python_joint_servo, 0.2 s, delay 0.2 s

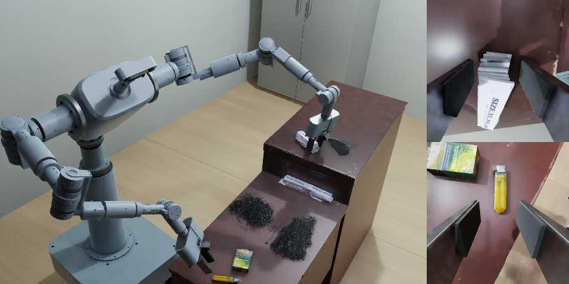R joints 39 82 -21 -76 64 45 50, 745 -61 73, 42 28 -86, 57 -82 0, 45. L joints -71 40 56 -63 -121 78 12, 699 696 192, -18 3 -98, -19 -98 1, 56. Base. Camera 1504 -868 1374, -56 61 -56, 74 67 0
right.servo_j([0.686, 1.438, -0.368, -1.329, 1.116, 0.779, 0.868])
right.gripper.move(0.045)
left.servo_j([-1.245, 0.705, 0.972, -1.101, -2.110, 1.366, 0.204])
left.gripper.move(0.056)
base.move(0.000, 0.000, 0.000)

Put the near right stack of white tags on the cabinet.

left.servo_j([-1.270, 0.718, 0.966, -1.078, -2.118, 1.407, 0.213])
